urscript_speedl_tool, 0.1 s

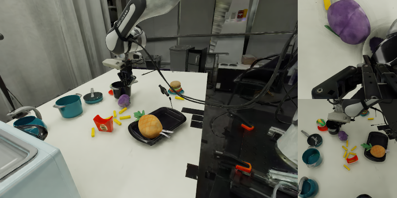R -140 327 772, -5 100 3, -77 -6 64, 5. Camera 407, -3 47 88, 100 6 0

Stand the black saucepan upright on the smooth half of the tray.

speedl(in_tool([0.012, -0.058, -0.195, 0.00, 0.04, -0.36]), a=5)
rq_move(255)
